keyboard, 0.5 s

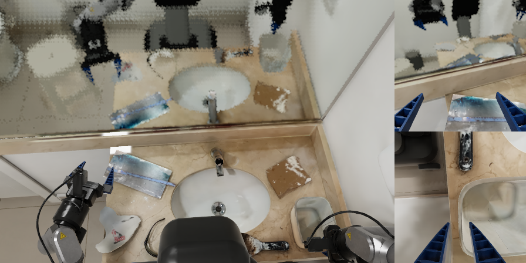R 421 1127 148, -11 99 5, -4 -6 100, 29. L -360 1043 404, 20 26 95, 98 1 -21, 101. Camera 1259, -1 89 46, 100 1 0

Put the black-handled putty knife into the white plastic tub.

R> a103 r10 w11 k3 e1 j8 z16
